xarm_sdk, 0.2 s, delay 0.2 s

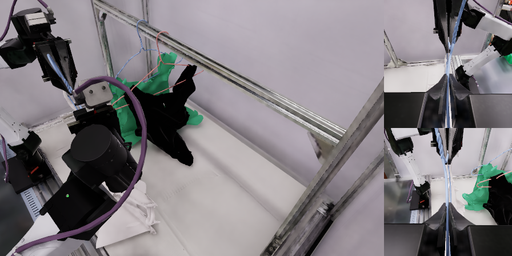R 128 -130 470, 12 99 8, 99 -12 -1, 4. L 143 -21 493, -12 -99 8, -99 12 3, 4. Camera 16 -552 820, 52 52 -68, 73 -68 4
right.set_servo_cartesian([127.8, -130.0, 470.1, -10.2, -85.5, -86.8])
right.set_gripper_position(35)
left.set_servo_cartesian([143.4, -21.3, 492.8, 17.8, -85.2, 65.3])
left.set_gripper_position(37)

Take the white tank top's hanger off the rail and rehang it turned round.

right.set_servo_cartesian([128.2, -130.0, 470.2, -7.4, -85.5, -89.7])
right.set_gripper_position(339)
left.set_servo_cartesian([141.9, -20.8, 492.5, 16.1, -85.5, 66.6])
left.set_gripper_position(0)
